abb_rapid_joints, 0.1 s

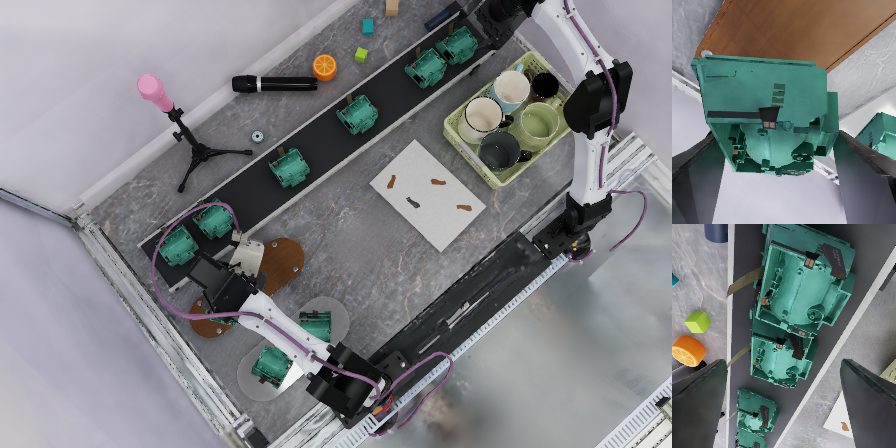R joints -14 127 122 -67 -4 67, 490 -375 151, 34 1 -94, -93 -17 -34, 72. L joints 16 100 80 -57 0 68, 339 433 122, 22 5 -97, -77 -61 -20, 64. Camera 138 300 1402, 15 -12 -98, -62 -78 0
T_ROB_R: MoveAbsJ [-13.6,126.5,122.4,-66.6,-4.3,67.2], vmax, fine, tool0;
T_ROB_R: g_MoveTo 72.0;
T_ROB_L: MoveAbsJ [15.8,100.3,80.2,-57.1,0.3,67.7], vmax, fine, tool0;
T_ROB_L: g_MoveTo 64.4;

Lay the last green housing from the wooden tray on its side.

T_ROB_R: MoveAbsJ [-10.7,122.2,130.8,-77.6,-6.1,53.9], vmax, fine, tool0;
T_ROB_R: g_MoveTo 31.1;
T_ROB_L: MoveAbsJ [11.0,89.4,70.2,-45.9,6.8,53.2], vmax, fine, tool0;
T_ROB_L: g_MoveTo 45.0;
